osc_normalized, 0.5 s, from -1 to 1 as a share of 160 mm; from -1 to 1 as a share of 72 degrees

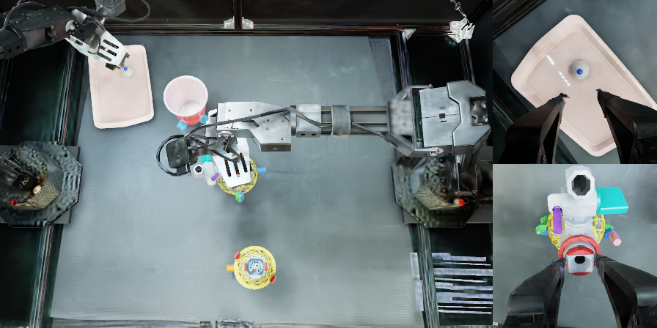R 19 2 149, -1 -1 -100, 97 24 -1, 29. L 288 297 87, 22 -13 -97, -49 -87 0, 29. Camera -207 -15 934, 27 -1 -96, 0 -100 1

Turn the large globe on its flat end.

[-0.005, -0.002, -0.001, 0.000, 0.000, 0.000, 1.00, 0.000, 0.000, 0.000, 0.000, 0.000, 0.000, 0.01]
